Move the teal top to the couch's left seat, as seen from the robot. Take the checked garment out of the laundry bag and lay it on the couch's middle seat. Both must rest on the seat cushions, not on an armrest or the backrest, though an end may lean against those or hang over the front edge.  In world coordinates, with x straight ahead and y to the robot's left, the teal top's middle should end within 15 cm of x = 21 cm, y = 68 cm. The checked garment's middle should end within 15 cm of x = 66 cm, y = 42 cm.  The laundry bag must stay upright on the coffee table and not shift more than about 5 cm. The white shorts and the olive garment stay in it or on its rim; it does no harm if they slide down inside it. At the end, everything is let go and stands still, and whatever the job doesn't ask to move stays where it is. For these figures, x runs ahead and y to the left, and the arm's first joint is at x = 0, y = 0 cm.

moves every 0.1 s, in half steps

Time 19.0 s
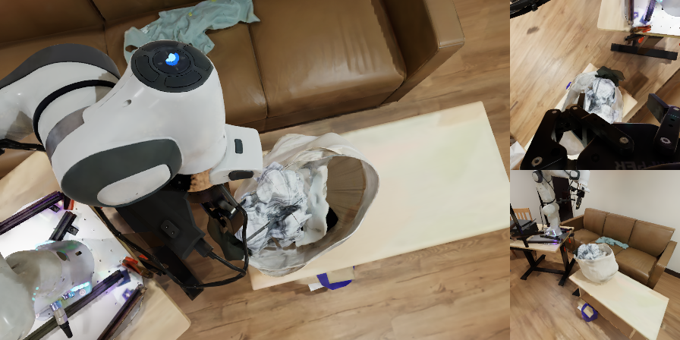C581 R474660259497594465422520560088e371593226

R494510509500500500469
R490520517503500500469
R476550545506498501473
R463576570510498500483
R448606597516498501494
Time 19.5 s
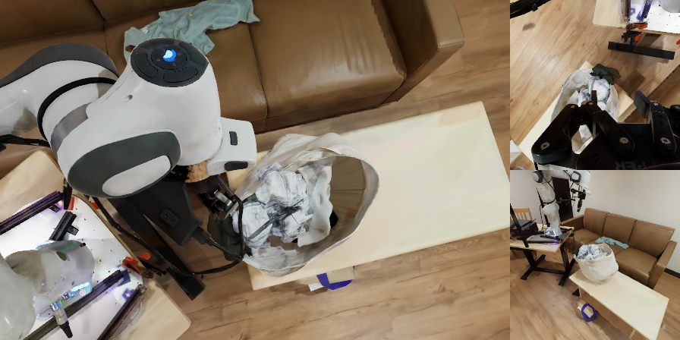C581 R471667265497594467421518559058e371593226

R437626612517498500500
R430634617518500501500
R429638618518500501500
R430638617518500501500
R433636618518500501500
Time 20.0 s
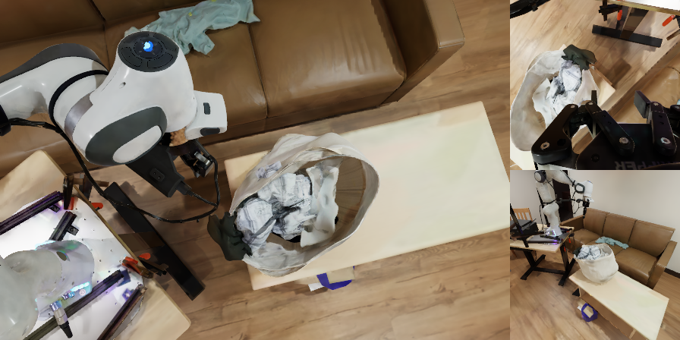C581 R459692288496597477419510558058e372593229

R433636618518500501500
R433634618518500501500
R433634618520500503500
R434636619520500503500
R434636619520502503500
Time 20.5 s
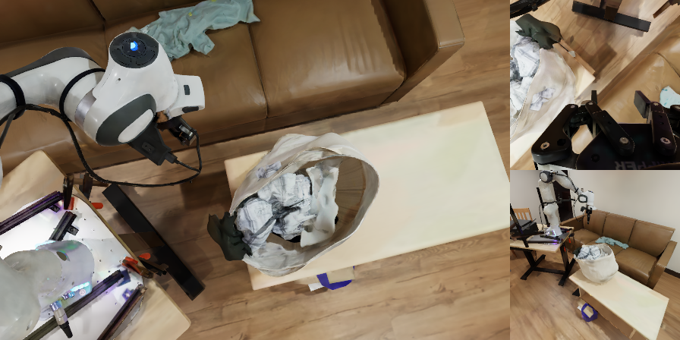C581 R446717310496599489417503556058e379594239

R436636621517502502500
R436638621517502502500
R437638622518500504500
R437640622518500504500
R438640624518500504500
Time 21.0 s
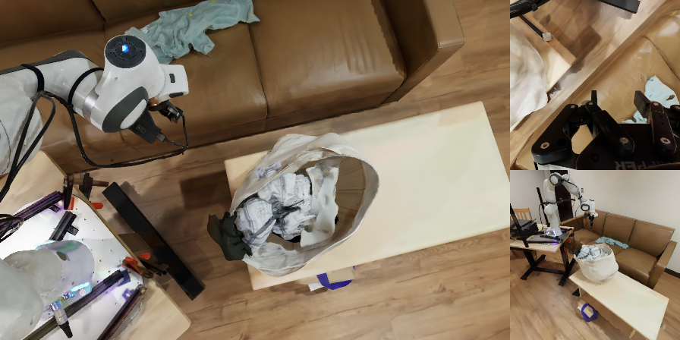C581 R433742331495600500416495554058e388601256

R440638627518500504500
R442638633518500504500
R443640638518502504500
R444644639518502504500
R444646639518502504500
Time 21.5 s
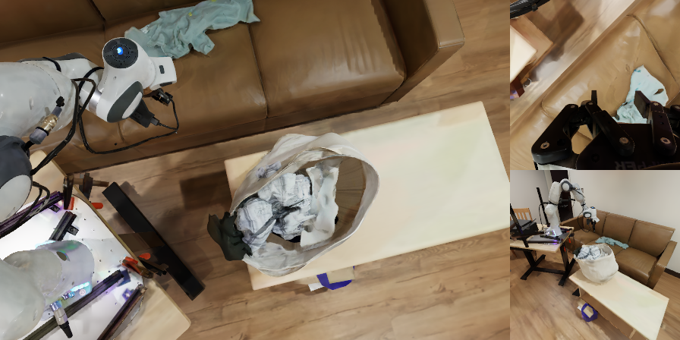C581 R420767353493599511415489551058e397615276

R444648642518502504500
R446648641518502504500
R446650641518500504500
R447652640518500504500
R449656636518502504500
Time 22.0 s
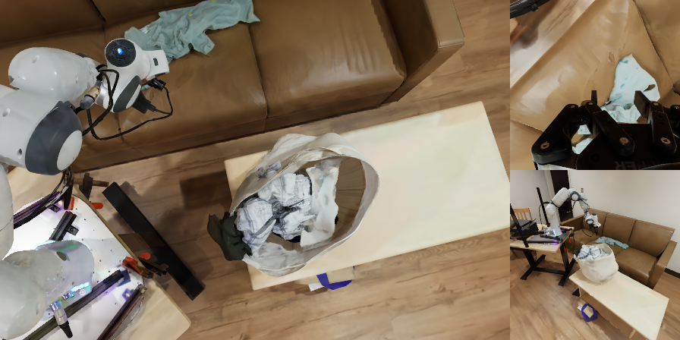C581 R408792374491597520413482547058e400640294

R455660626515502504500
R460666620512504503500
R469664606510504500500
R476660595510504500500
R486640581506504498500
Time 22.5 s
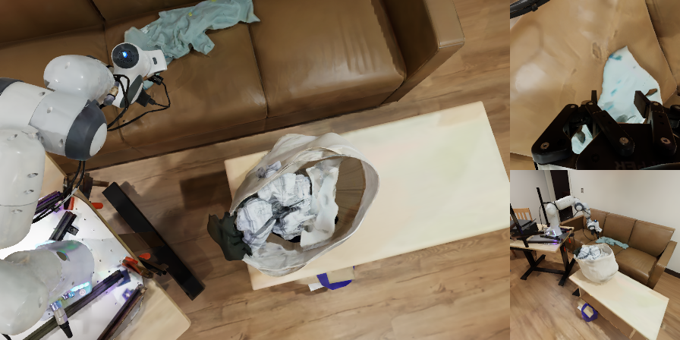C581 R398819390488596525414478545058e397669304

R493622568506504498500
R501590554
R504566542
R507538532
R508520524
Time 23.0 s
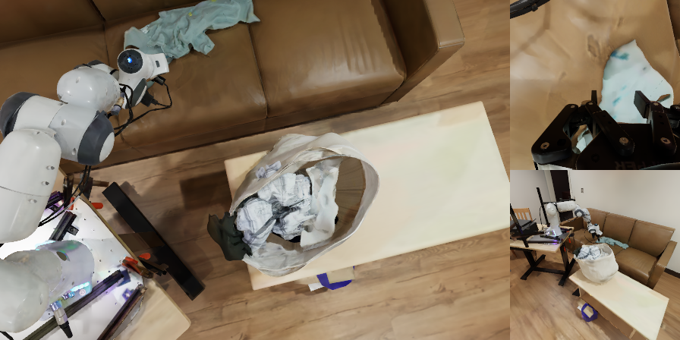C581 R397833396489595528414476545058e393687304

R508510517
R506506511
R505506506
R502506503
R501506502
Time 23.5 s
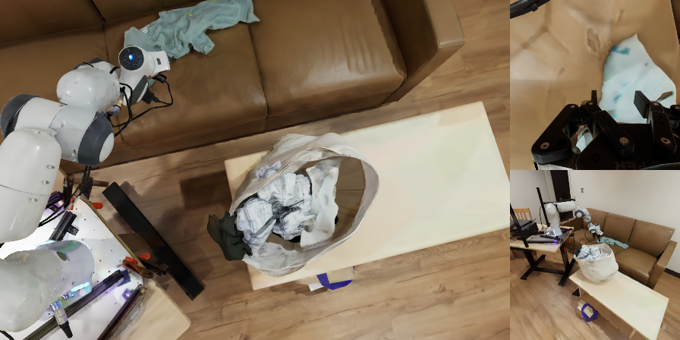C581 R398833398489595528414477546058e392689304

R500506500
R500504497
hold
hold
hold
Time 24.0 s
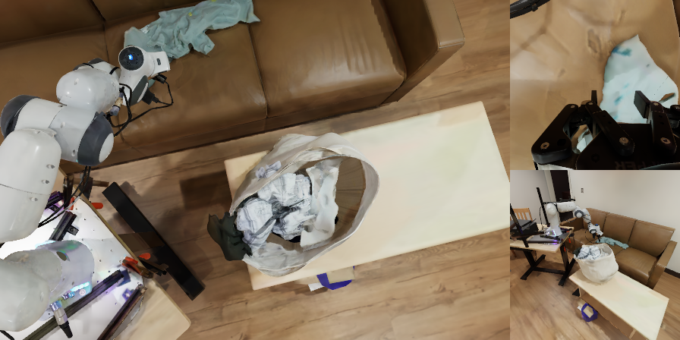C581 R398834398490596527414478546058e392690304

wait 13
R500502497
R499508496
R498512494
R498518491
R497522490
R498526487
R499528488500502500500
R498530491
R498528494
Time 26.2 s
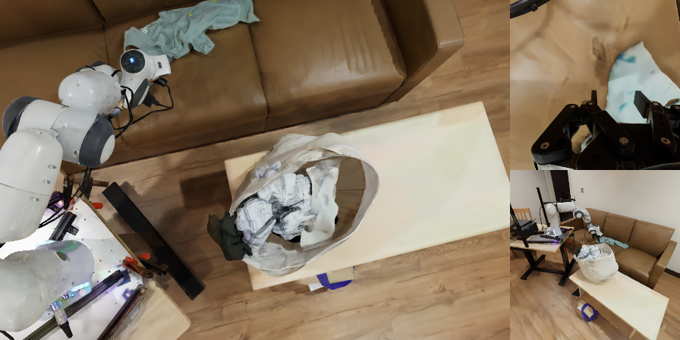C581 R398837395489596526414478547058e392691304

R499528498
R500530503
R500528507
R498530511
R497530512
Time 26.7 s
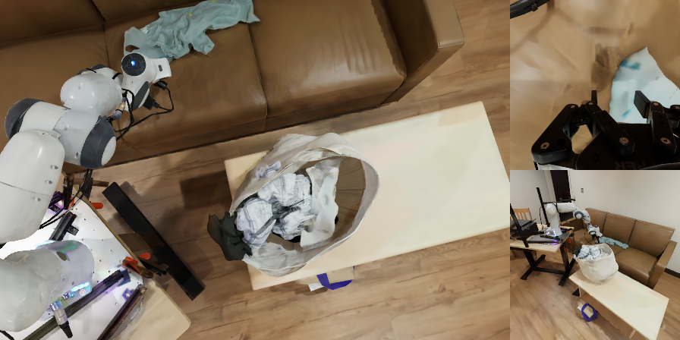C581 R398840394489596525415478547058e392694303

R495528514
R494530515
R490530517
R489530516
R489532516
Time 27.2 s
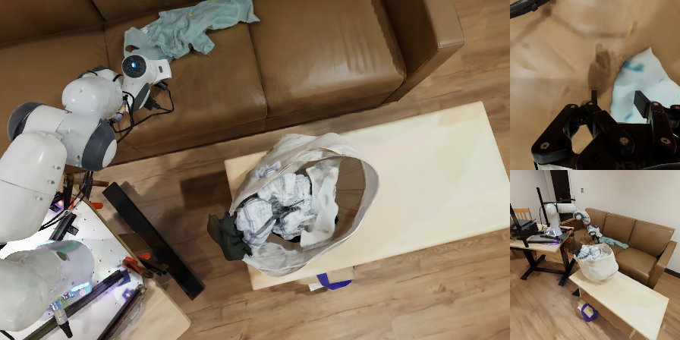C581 R397843394490596526415478547058e391697303

R490532513
R491530512
R500500500
R500500500
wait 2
R500504500
R498508501
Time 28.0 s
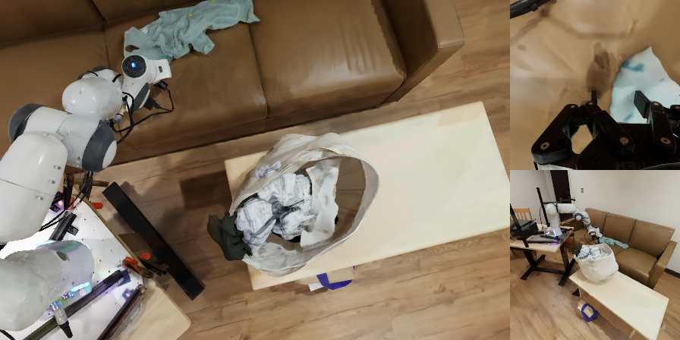C581 R397843395489596527415478547058e390699302

R498508501500500500460
R498508501500500500460
R498508501500500500460
R496508501500500500460
R497510500500500500467
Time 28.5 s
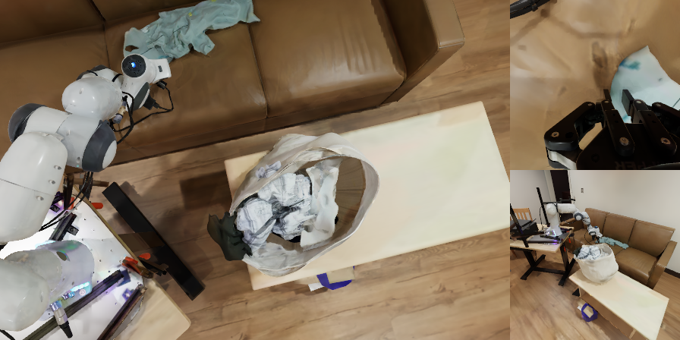C581 R396843396489596527415477547019e390699302

R500510497499500498477
R504512495499500498487
R501512494499500498491
R501512494499500498491
R502512496499500498491
R502510496
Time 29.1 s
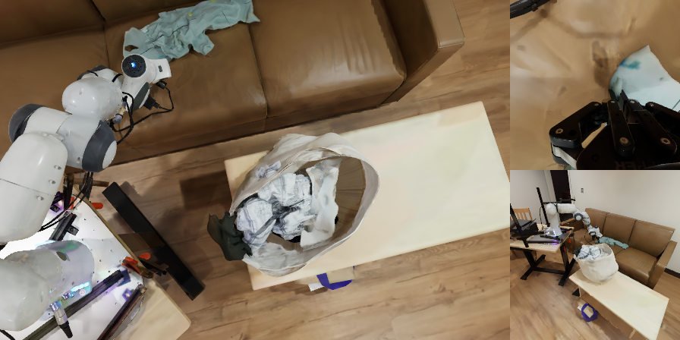C581 R397843396490596527415477547010e390699302

R500508497
R500506497
R499506496
R499506496
R500506497
R500506497
R500506497
R500506497
R500504497
R499504496
R499504496
R500498497
R499492498498498501491
R498472501498494501491
R497452502498492501491
R495418506498486501491
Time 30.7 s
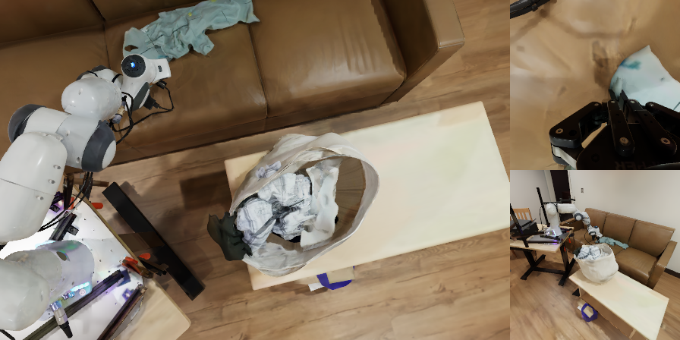C581 R397843396490596527415478547010e390698303

R493386510498482501491
R488352511498476501491
R483330508497472502491
R473316498495466504491
R464312489495460504491
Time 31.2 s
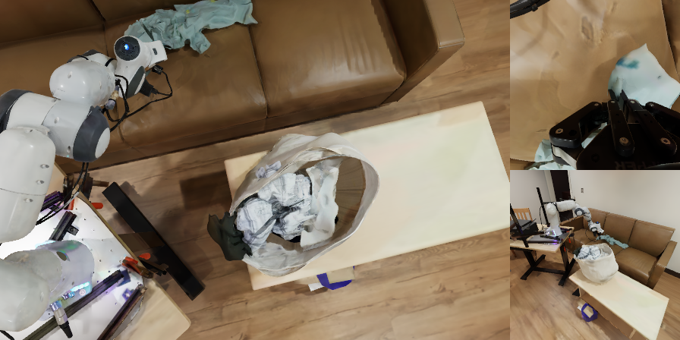C581 R396823402488596527410478537010e392682305

R457308480495454504491
R452308473495452504491
R449308468495448504491
R448308467497446502491
R446310465498444501491
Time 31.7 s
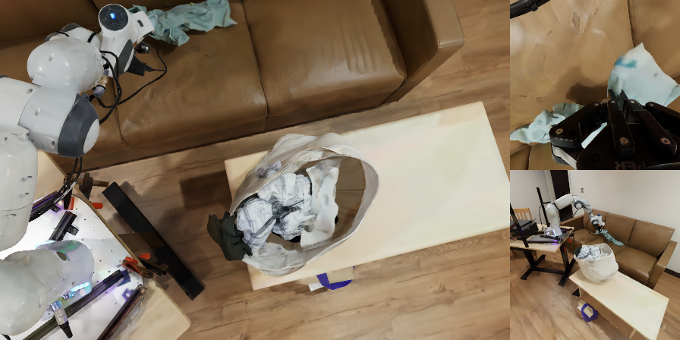C581 R390795404480595522404477514010e396658302

R446312465498444501491
R442320463500442500491
R441328464500442500491
R434340462503440500491
R430350463504440502491
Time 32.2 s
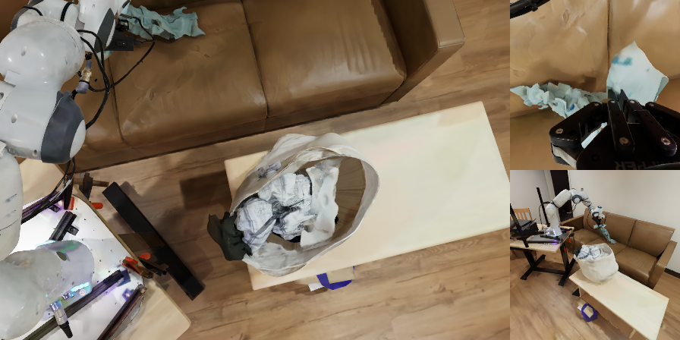C581 R379769404472595515405474485009e398641296

R427362462505438504491
R427368462507438502491
R425372464507438502491
R424374465510438503491
R422374466510438503491
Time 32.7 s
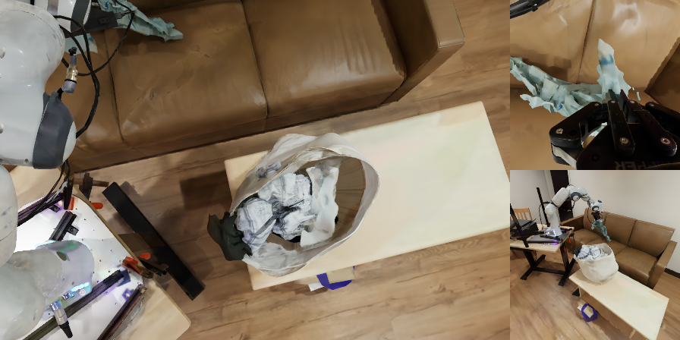C581 R364750401462592507417469454009e398633292

R424376469510438503491
R426378471510438503491
R429380476510438503491
R428390477510438503491
R429400478511438504491
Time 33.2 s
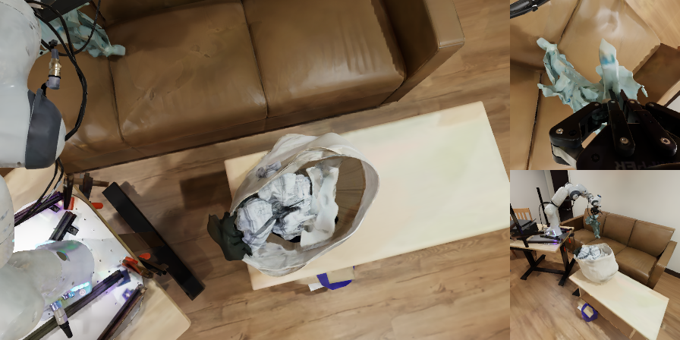C581 R348733397457590496438467429009e396629290

R428418477511438504491
R425432476509438506491
R419450478509438506491
R414462482508438507491
R412474483506440508491
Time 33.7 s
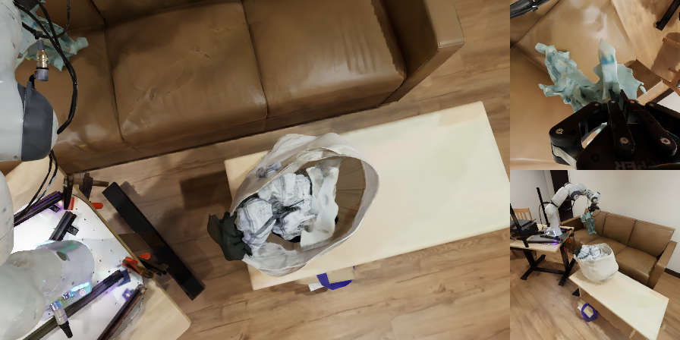C581 R334725392456588482467466412009e392630292

R412478486507440510491
R415482486507440510491
R419484488508442511491
R428494491507446510491
R438502494507450510491
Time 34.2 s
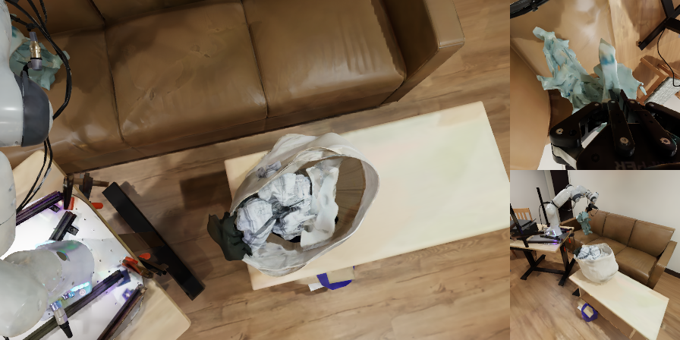C581 R318727387459586469498465406009e386638298

R462526499507458510491
R480546503507464510491
R505574506508474507491
R522594509506480505491
R534610512508486501491
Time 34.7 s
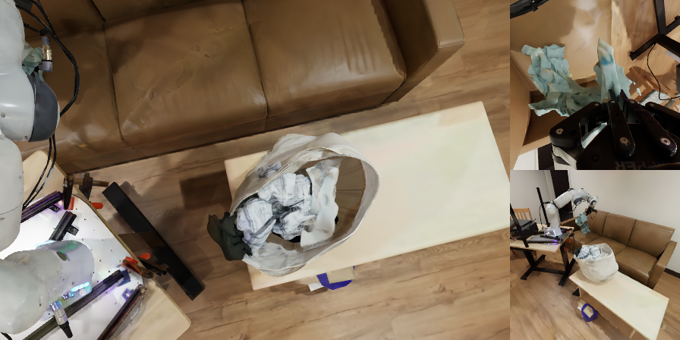C581 R316740385461584462513464408009e383647303

R537618520511490502491
R537620522516492498491
R538620524518492497491
R539618526521492494491
R539618526524492492491
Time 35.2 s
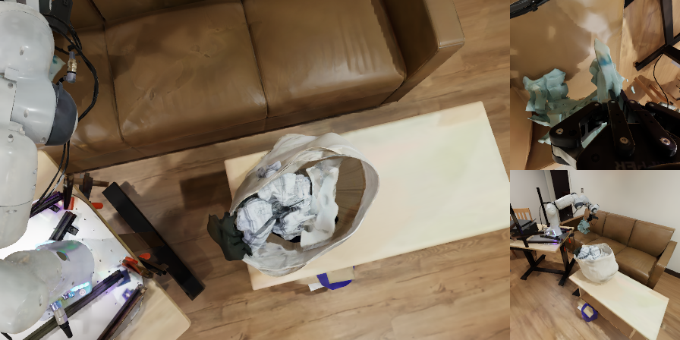C581 R326771384464586464512466407009e386660306

R539618526526492488491
R541618524526492488491
R541616522528492487491
R541616522528492487491
R543618520526492485491
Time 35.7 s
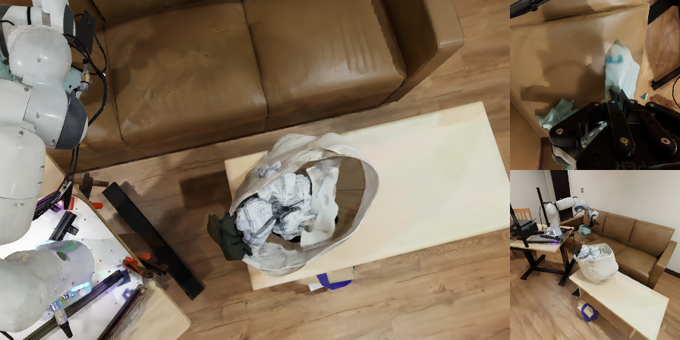C581 R336798385472592473509474404009e385671307

R540620520525492486491
R541620524525492486491
R541620532528492487491
R539614536528494487491
R536610538526494488491
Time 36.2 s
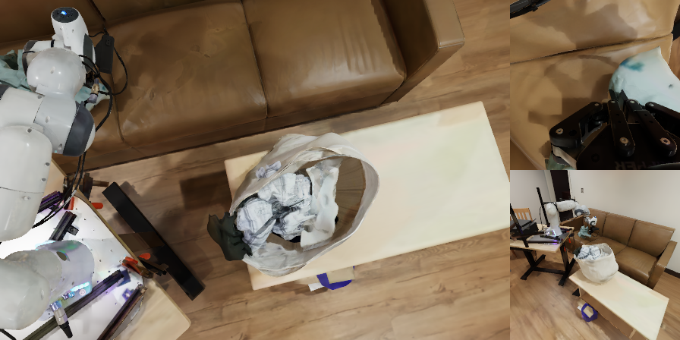C581 R346825383481596482507483402009e383684307

R527590540523494490491
R521574542521494492491
R513550540518494494491
R503532538516494495491e469536496
R493512538514494499491e473520498
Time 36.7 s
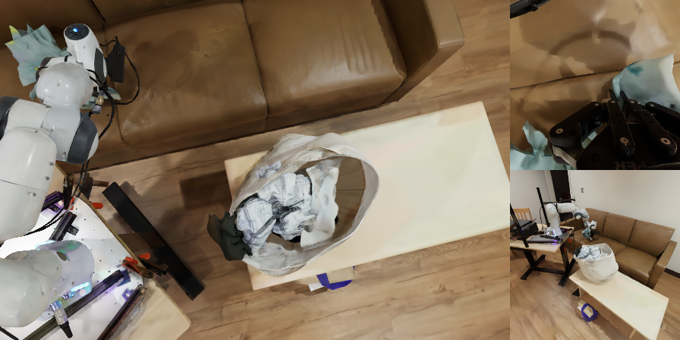C581 R352839384487598487506488401009e380695305

R485498536513494500491
R481486534511494502491
R484482535510494503491
R487480532510496503491
R489482528508496504491
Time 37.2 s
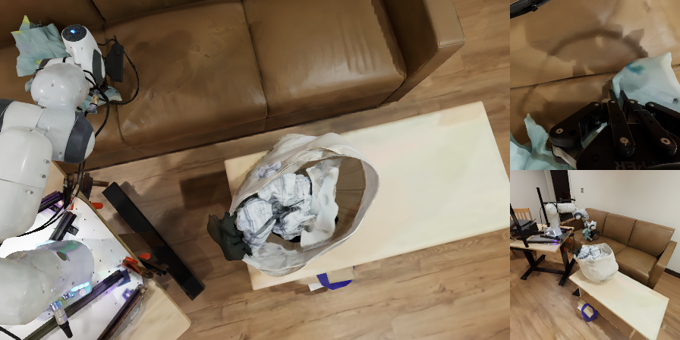C581 R351840386488599490507491401009e377697305

R490484523508496504491
R492488513505496504491
R495492506
R496494501
R496494498
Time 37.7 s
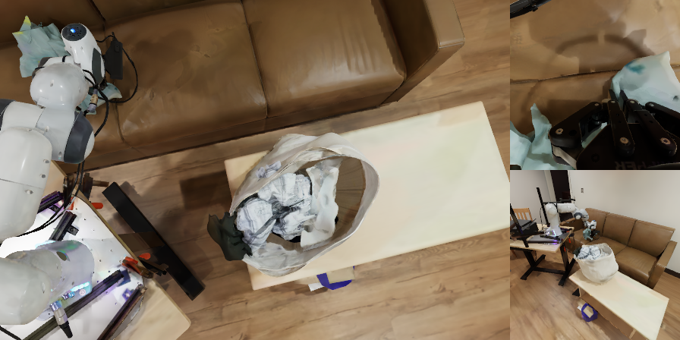C581 R351839389487599493509494401009e377697305

R498494497
R498494497
R498494497
R498496497
R498496494
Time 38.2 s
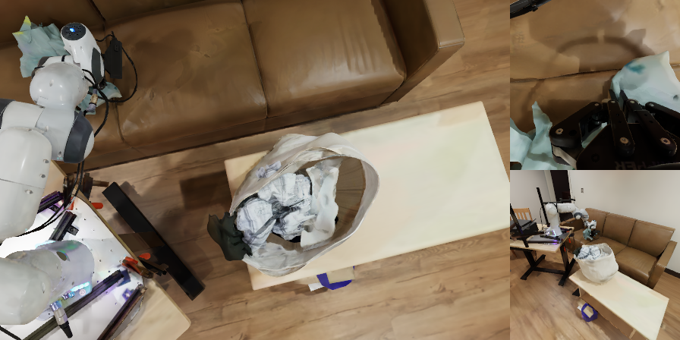C581 R350838389487599493509494401009e377697306

R500498493
R500498493
R501498494
R502500496
R503500498
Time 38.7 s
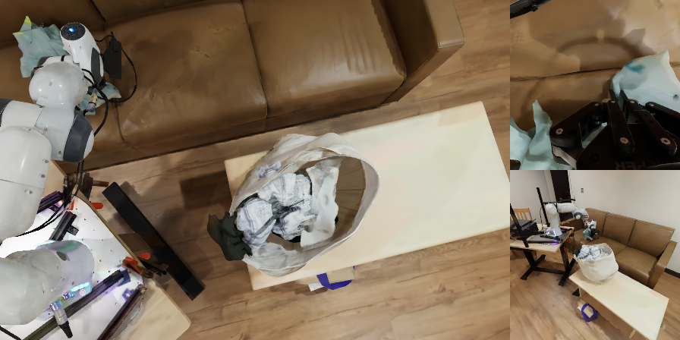C581 R350838389486599493510494401009e377696306

R503500498
hold
hold
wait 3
R496500495
R490500490499498498491
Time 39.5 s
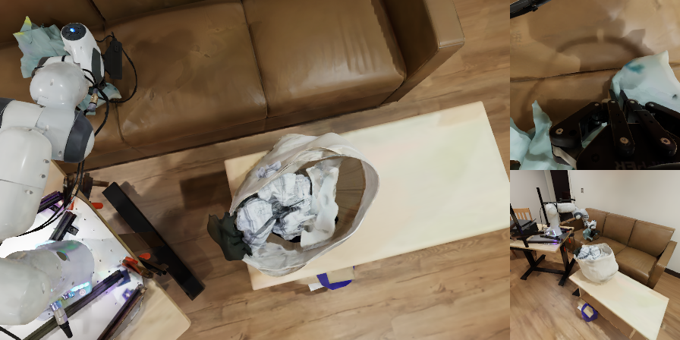C581 R350838388486599492510494401009e378696306

R478500477499494498491
R465500466500490500491
R451498454502486499491
R440498447503482498491
R440498447505482496491
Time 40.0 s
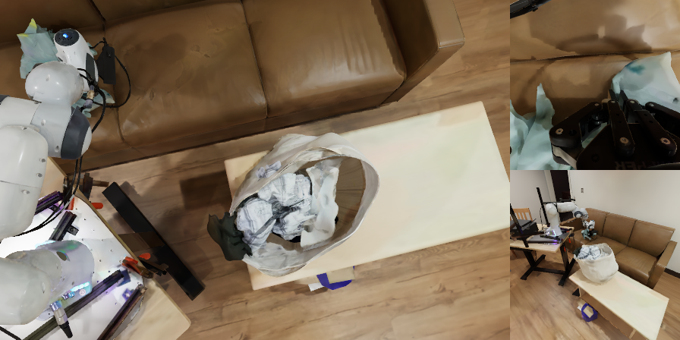C581 R342838381485598490516492402009e377692307

R446498451504482495491
R462498463504488495491e472466509
R478498474505490494491e473472508
R493500488505494494491
R499500496505498494491
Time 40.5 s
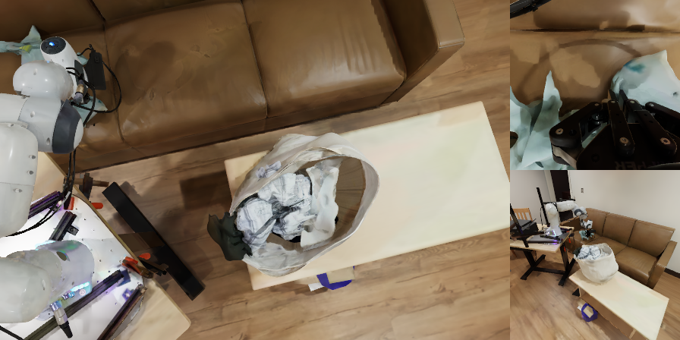C581 R335838374486598489523492403009e375688308

R504500502504500495491
R504502505504500495491
R503502508505502496491
R503502508505502496491
R500502507
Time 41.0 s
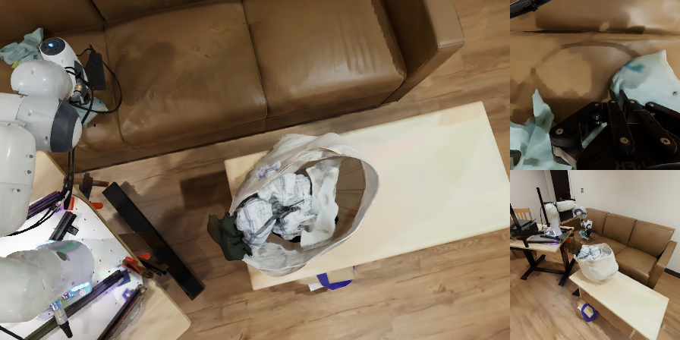C581 R336838374487599489523493403009e374687308

R499502506
R496500505
R495500504
R497500502
hold
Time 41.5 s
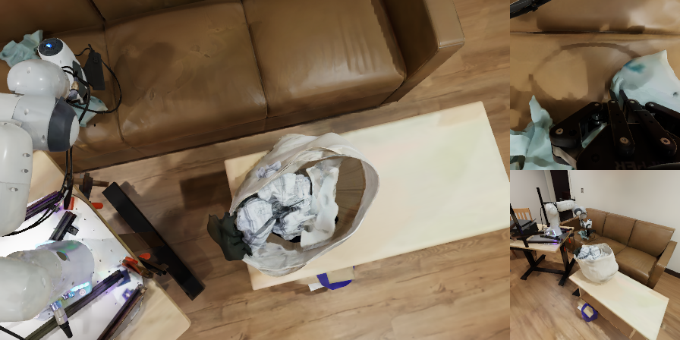C581 R336838374488599491523493403009e373686308

hold
hold
hold
hold
R500502500500500500535
R500502500500500500535
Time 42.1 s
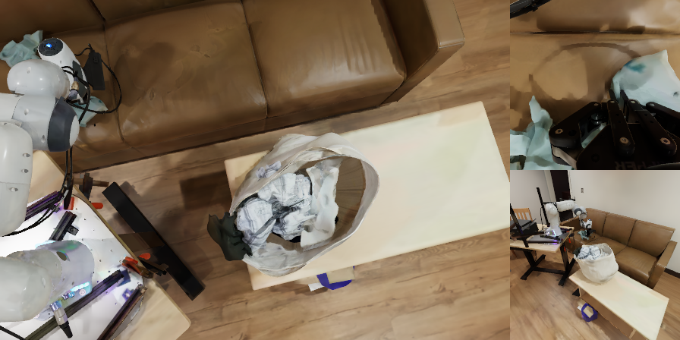C581 R336838375488599491522494403016e373686308

R500502500500498500534
R502502499500498500524
R502502499500498500514
hold
hold
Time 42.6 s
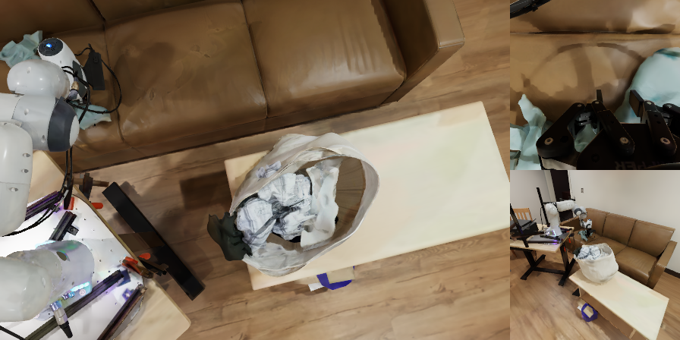C581 R336838375488599491522494403045e373686308

hold
hold
hold
hold
hold
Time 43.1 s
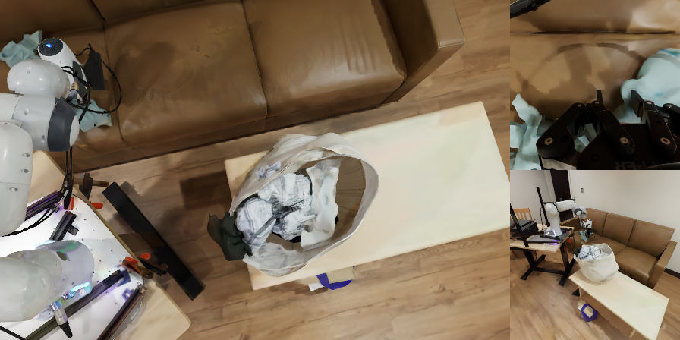C581 R336838375488599491522494403045e373686308

hold
R506492501
R508482501
R521452502500502500500
R532424503
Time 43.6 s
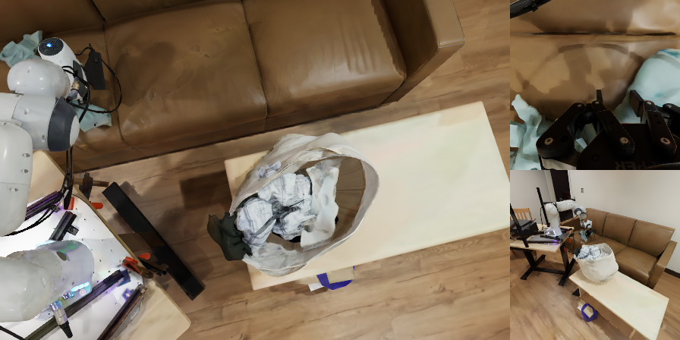C581 R337836375488599491523494403045e374684308

R548392501498508501509
R559370498498512501509
R569364488497522502506
R572366479494530502500
R572374469494540502500
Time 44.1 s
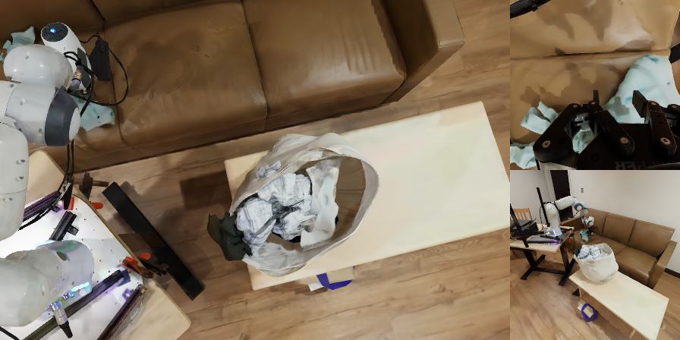C581 R349818378487599493514494401053e383668307

R572382463495546504500
R572388463495552504500
R572390463495554504500
R574392465495556504500
R573390468496556505500
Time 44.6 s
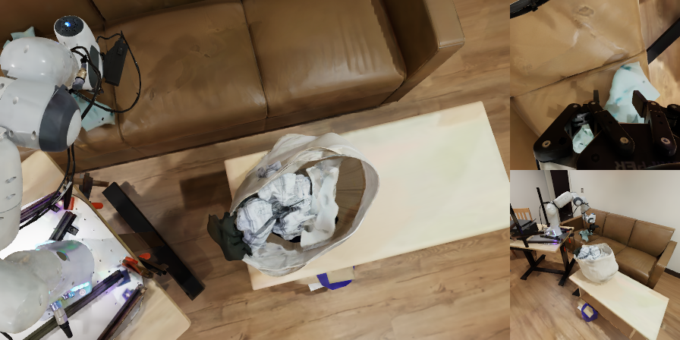C581 R366801374484599495484492402053e392650302

R573390470496558505500
R573392470496558505500
R574392472496558505500
R572392473498556504500
R572394473497556502500
